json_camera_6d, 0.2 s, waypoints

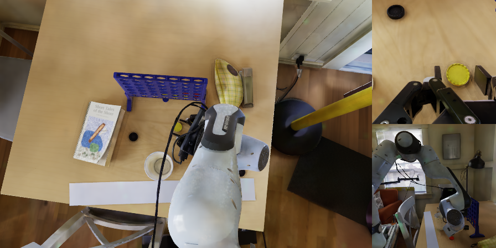R -24 15 958, -66 -21 72, 45 -88 15, 49. Camera 968, 0 -16 -99
{"arm": {"position": [-0.024, 0.015, 0.958], "rotation": [-0.607, -0.419, -0.675, 0.446, -0.883, 0.147], "gripper": 0.049}}

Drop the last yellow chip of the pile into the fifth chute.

{"arm": {"position": [-0.027, 0.012, 0.965], "rotation": [-0.613, -0.416, -0.672, 0.439, -0.886, 0.148], "gripper": 0.048}}
